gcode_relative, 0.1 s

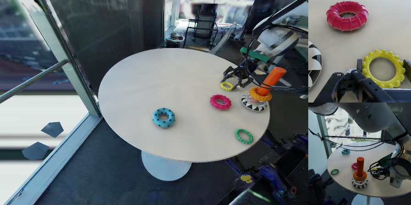R 561 -135 13, -1 82 -57, 100 1 0, 68. Camera 279 494 462, 60 -34 -72, -50 -87 0

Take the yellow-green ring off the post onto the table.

G91 G1 X-4.1 Y-10.5 Z13.5 A0.0 B0.0 C-1.0 S88.2
